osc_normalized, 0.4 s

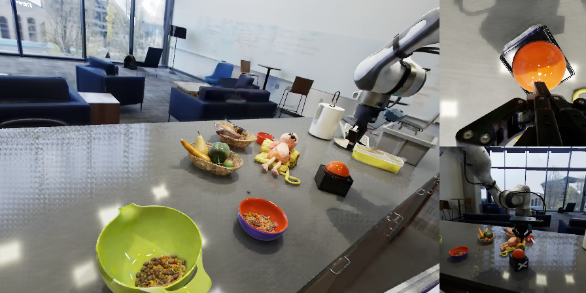R 474 -270 182, 0 -2 -100, -26 97 -1, 0. Camera 24 581 442, 78 -48 -41, -44 -88 20

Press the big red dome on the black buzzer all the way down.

[-0.001, 0.008, -0.197, 0.000, 0.000, 0.000, 0.99]
